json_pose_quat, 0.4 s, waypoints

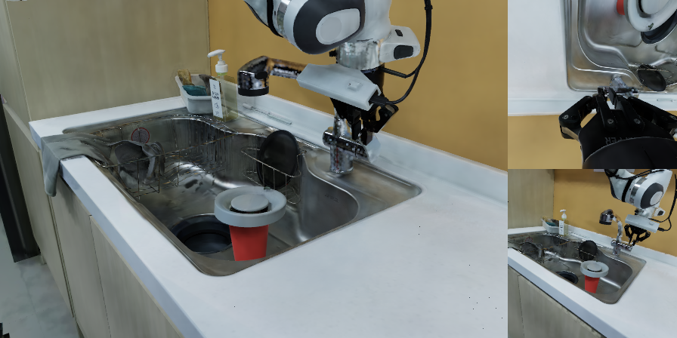R 833 -27 386, 33 16 -93, -12 98 13, 22. Camera 183 -538 663, 56 73 -40, 79 -61 0
{"arm": {"position": [0.833, -0.027, 0.386], "rotation": [0.172, -0.048, 0.981, 0.073], "gripper": 0.022}}

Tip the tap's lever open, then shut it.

{"arm": {"position": [0.833, -0.009, 0.384], "rotation": [0.169, -0.058, 0.980, 0.088], "gripper": 0.042}}
